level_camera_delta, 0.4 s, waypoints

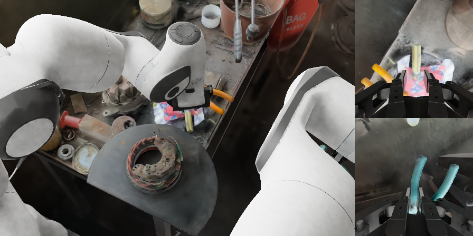R 339 797 338, -1 100 0, -66 -1 -75, 11. L 32 975 572, 5 100 5, -99 6 -12, 30. Camera 1102, 0 88 48, 100 0 0

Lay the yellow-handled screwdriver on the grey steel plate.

R500500500500500500489 L501553501494500506501
